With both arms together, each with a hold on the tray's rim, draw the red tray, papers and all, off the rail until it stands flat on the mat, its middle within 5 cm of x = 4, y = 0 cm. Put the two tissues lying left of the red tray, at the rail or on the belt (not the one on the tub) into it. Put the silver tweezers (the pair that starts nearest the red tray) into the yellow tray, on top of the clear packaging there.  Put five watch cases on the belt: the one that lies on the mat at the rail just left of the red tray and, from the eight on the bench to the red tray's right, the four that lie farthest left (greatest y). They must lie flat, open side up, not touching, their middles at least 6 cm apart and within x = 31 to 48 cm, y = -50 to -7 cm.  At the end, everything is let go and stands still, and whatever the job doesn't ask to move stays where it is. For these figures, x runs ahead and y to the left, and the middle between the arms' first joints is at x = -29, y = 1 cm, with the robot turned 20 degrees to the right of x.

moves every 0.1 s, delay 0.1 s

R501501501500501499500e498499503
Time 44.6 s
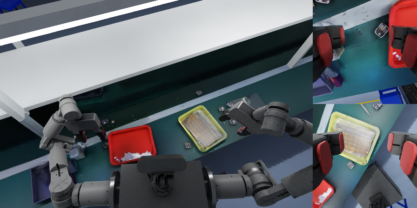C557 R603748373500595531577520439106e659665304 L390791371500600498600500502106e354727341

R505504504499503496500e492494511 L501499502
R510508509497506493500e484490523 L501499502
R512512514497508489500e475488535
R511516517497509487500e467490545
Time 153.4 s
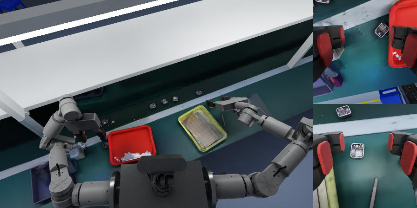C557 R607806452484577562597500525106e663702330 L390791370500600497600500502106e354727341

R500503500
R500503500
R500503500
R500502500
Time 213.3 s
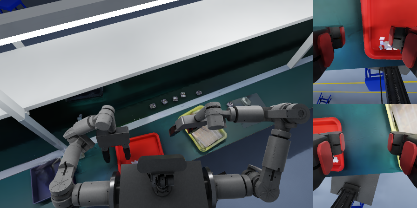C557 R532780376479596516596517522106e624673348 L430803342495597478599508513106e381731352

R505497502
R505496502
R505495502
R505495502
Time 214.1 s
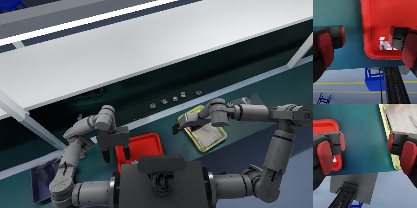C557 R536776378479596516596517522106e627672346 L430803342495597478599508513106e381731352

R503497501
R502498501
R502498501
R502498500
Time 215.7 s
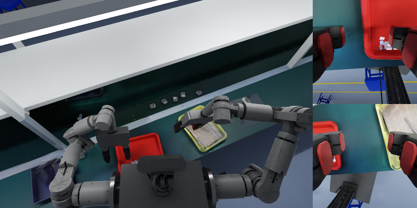C557 R539773380479596516596517522106e629669343 L430803342495597478599508513106e381732352

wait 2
L501501498498498499500e496503498
L503502491492494495500e485510494
L506503485486488489500e471518486
L508501485482483485500e461524479
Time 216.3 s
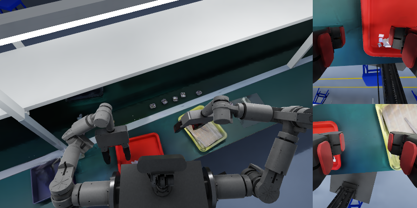C557 R539773380479596516596517522106e629669343 L430803340499596473599506516106e379733351

L509497490480480482500e457525473
L508493500482477479500e455523467
L503490512487476480500e457519465
L498488520490478482500e464514467
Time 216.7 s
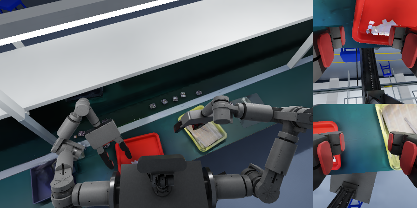C557 R539773380479596516596517522106e629669343 L434802337535582454589487544106e361743340

L495489521494483486500e474508474
L495494515497489492500e484504484
L497497506499496497500e494501493
hold
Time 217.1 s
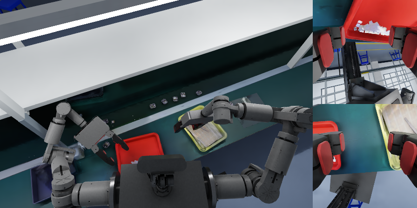C557 R539773380479596516596517522106e629669343 L433798345562567460570475567106e350747328

hold
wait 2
L499502505501499501500e501500501
L494507517502498502500e505498505
L488512532503497504500e510495511
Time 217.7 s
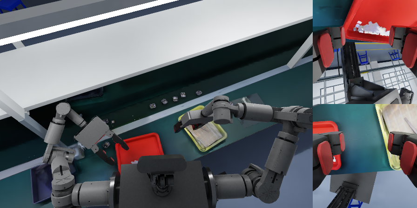C557 R539773380479596516596517522106e629669343 L432798346562568461570475567106e351747329

L481517543504496506500e514492516
L475519546504497507500e518489519
L470519542503498509500e521486521
L469516533502499510500e522484521
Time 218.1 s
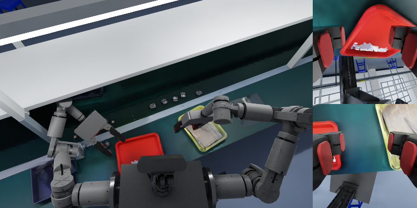C557 R539773380479596516596517522106e629669343 L423806363557575467569478569106e357743336

L467514523500501510500e522483520
L468511511498502510500e523480519
L471506502497503510500e521482516
L475502497496504508500e519481514
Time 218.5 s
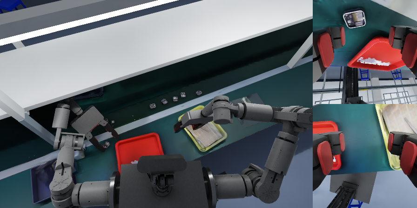C557 R539773380479596516596517522106e629669343 L409811371546582465572489568106e365736344

L482500495496504506500e514484510
L489499496498502504500e509490506
L496499499e503498501
hold
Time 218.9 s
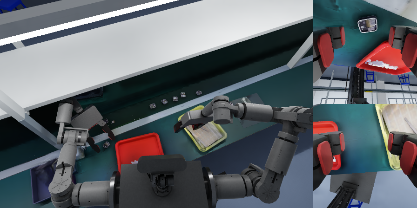C557 R539773380479596516596517522106e629669343 L403811369538583459576497565106e371731348

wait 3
L499501500
L499502500
L500502501
L500503500
L500503500
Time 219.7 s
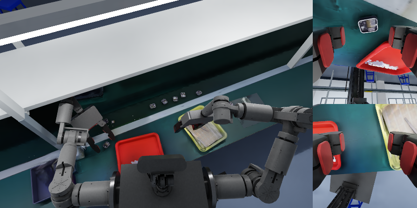C557 R539773380479596516596517522106e629669343 L403811369538583459575497566106e371731348

L499503501e497493501
L499502501500501499500e496492501
hold
L500502500
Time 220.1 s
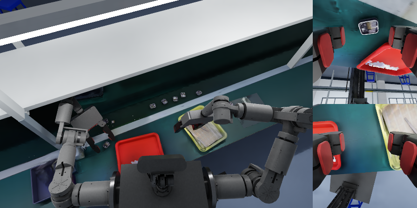C557 R539773380479596516596517522106e629669343 L403812369538583459576497565106e370730348

L500503500
L500502500
L500502501
L500503501
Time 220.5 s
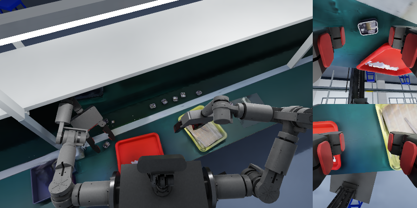C557 R539773380479596516596517522106e629669343 L403813369538583459576497565106e370730348

L500502500
L499502500
L499502500e498496501
L500502500
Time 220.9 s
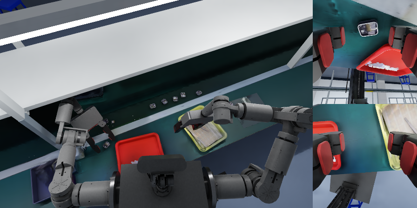C557 R539773380479596516596517522106e629669343 L403814369538583459576497565106e370730348

L501502500
L500502500
L500503500
L500503500
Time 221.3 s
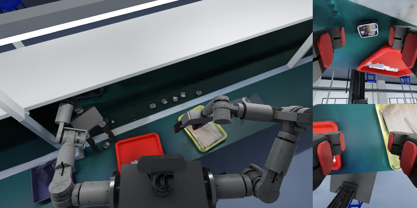C557 R539773380479596516596517522106e629669343 L403815369538583459576497565106e369730348

L500502500
L499502500
L500500500
L500500500
L499500500
L499499501
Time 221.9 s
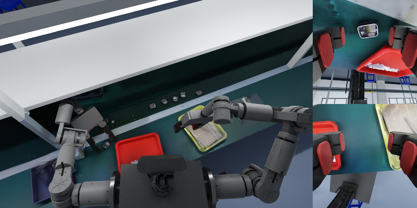C557 R539773380479596516596517522106e629669343 L403815369538583459576497565106e369730348

L500498501
hold
hold
hold
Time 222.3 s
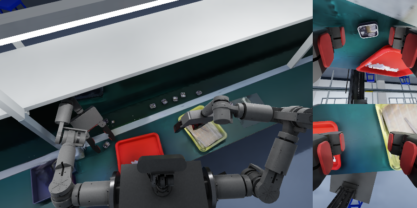C557 R539773380479596516596517522106e629669343 L403815369539583459576497565106e369730348

hold
L501500500500500500493
L503500501500500500493
L502501501500500500485
L501501500500500500485
L500501500500500500485
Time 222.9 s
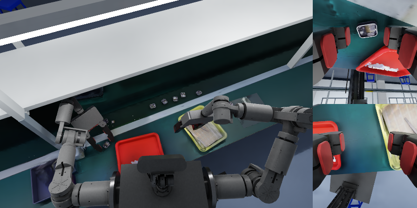C557 R539773380479596516596517522106e629669343 L403815369539583459576497565082e369730348

L500501500500500500485
L500501499500500500485
L500502500500500500485
L500502500500500500486
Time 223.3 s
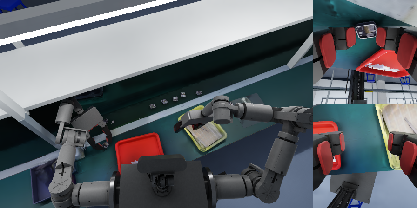C557 R539773380479596516596517522106e629669343 L403816369538583459576497565030e369730348

L501501500500500500493
L501500501500500500490
L500500501500500500491
L500496500500500500493
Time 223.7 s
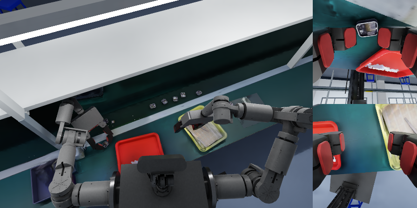C557 R539773380479596516596517522106e629669343 L403816369539583459576497565023e370730348

L500492500500500500495
L500487500500500500495
L501483501
L501490500
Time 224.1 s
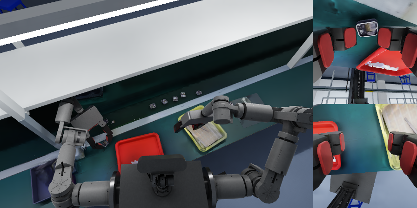C557 R539773380479596516596517522106e629669343 L403812369538583459576497565022e370729348

L500498500
hold
hold
hold
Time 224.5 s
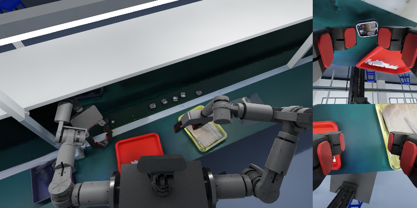C557 R539773380479596516596517522106e629669343 L403811369538583459576497565022e370728349

hold
L512500511501495498491e502500501
L541498538503483494491e508502502
L573492568504470489491e516504503
L590482585502463484491e521505504
L591472586497462481492e523503504
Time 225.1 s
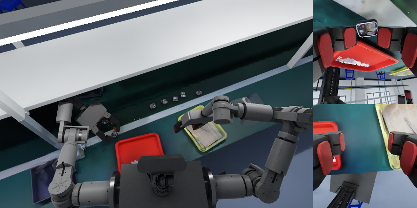C557 R539773380479596516596517522106e629669343 L424808390558578478551487585022e374729350

L572471571494469483492e521500504
L544479546496481489492e514500502
L517490518498492495492e506502500
L502499503
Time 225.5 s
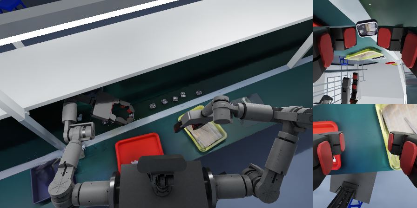C557 R539773380479596516596517522106e629669343 L449798417577564500512485598022e381730351

hold
hold
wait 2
L502503502499499501492e503500501
L508511507497496504492e510503501
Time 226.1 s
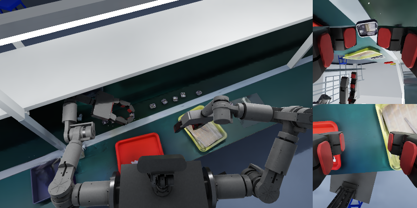C557 R539773380479596516596517522106e629669343 L449798417577563501511485598022e381730351

L514520514495492507492e520507501
L521525520494489509492e528509501
L525527524494487510492e532509500
L528521528496485509492e534510499
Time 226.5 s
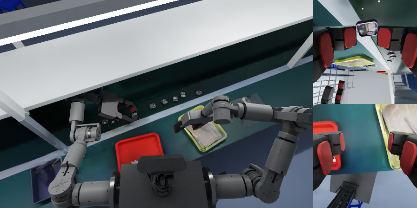C557 R539773380479596516596517522106e629669343 L455807424570571505499494600022e390733352

L529515528497485508492e534511497
L527510524498486506492e530507496
L521503521500489503492e524507496
L514501513500493502492e515503497
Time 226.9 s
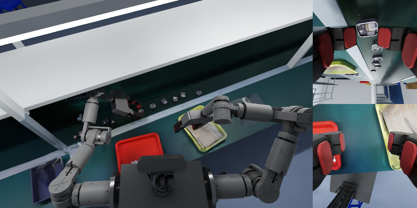C557 R539773380479596516596517522106e629669343 L466812436560578516478497598022e403736351

L506500504e506501499
hold
hold
hold
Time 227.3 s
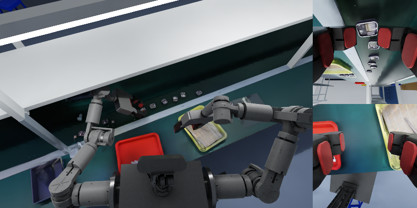C557 R539773380479596516596517522106e629669343 L469812438559579518474497597022e406737351

hold
L500500500500500500540
L500499500500500500540
L500495500500500500540
L500492500500500500540e491500502
L500489500500500500540e489499502
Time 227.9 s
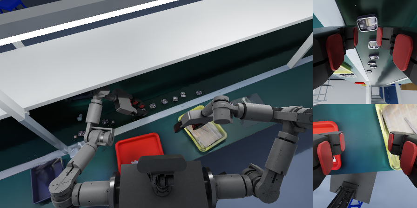C557 R539773380479596516596517522106e629669343 L469812438559579518474497597060e406737351

L500487501500500499521
L500493500500500500509
L500497500
hold
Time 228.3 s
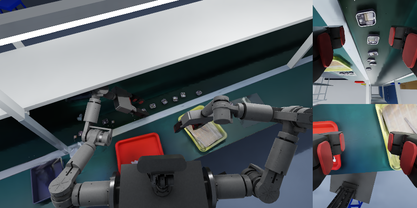C557 R539773380479596516596517522106e629669343 L468807439559579519474497596106e403736352

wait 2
L496500503501500500500e498502500
L484500511505501502500e492505499
L468499522511502504500e485511497
L451498530516504507500e478515495
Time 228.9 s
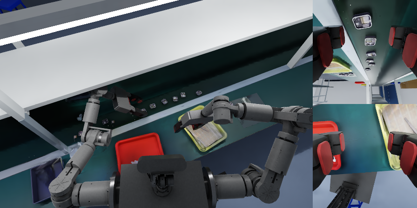C557 R539773380479596516596517522106e629669343 L466807440558579520474494597106e402737352

L439497532519505510500e472516494
L431493532521507513500e467519491
L427491528523510516500e463518489
L428488522524512519500e461519485
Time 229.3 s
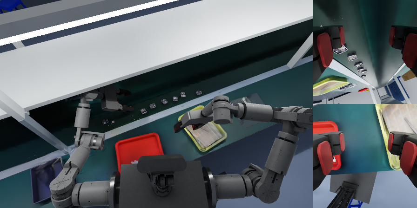C557 R539773380479596516596517522106e629669343 L437804454546579540489460591106e389745347

L431486513523514522500e459518482
L440484504522517524500e460516480
L451483497520519525500e461513478
L462483490518519525500e462510477
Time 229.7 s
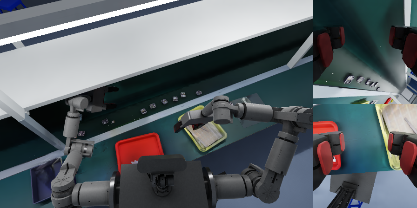C557 R539773380479596516596517522106e629669343 L412798458533576556521437574106e374752340

L474486484516520524500e465508476
L485490481513520522500e469505478
L492492480511518519500e474503480
L499494481508515515500e479502483
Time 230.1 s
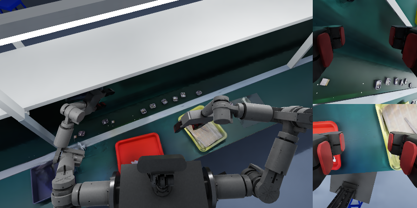C557 R539773380479596516596517522106e629669343 L400791451523572565566439543106e359755329

L500495484506511511500e485500488
L501499490503507507500e491500492
L500501496501503503500e497500498
hold
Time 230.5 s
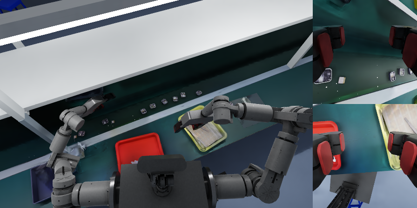C557 R539773380479596516596517522106e629669343 L401790445522571567580447529106e353755324

hold
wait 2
L501500497500502501500e497496501
L502501489498507506500e488485502
L499505476496512512500e477469504
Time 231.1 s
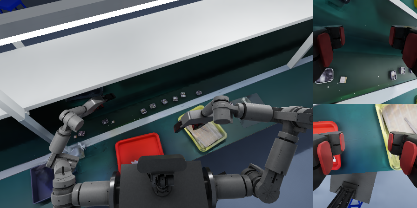C557 R539773380479596516596517522106e629669343 L401790444523572566582449527106e351753324

L490511462494516517500e467456500
L475519448490518520500e463446495
L458527433485517521500e463439489
L445527422483514520500e466437481
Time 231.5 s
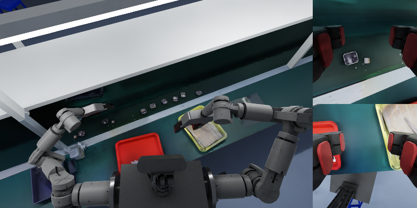C557 R539773380479596516596517522106e629669343 L395796425518585550596474510106e339735322

L437525414481510517500e470440474
L436520411480506513500e476446470
L446513418482503509500e482456470
L460508433486500505500e488468474
